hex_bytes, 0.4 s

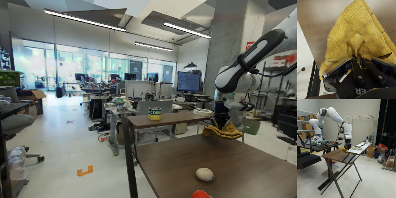R 402 255 628, 0 100 1, -96 0 -27, 11. Camera 329, 1 16 99, 100 -6 0

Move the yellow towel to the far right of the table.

8047FD81A800800800FFA
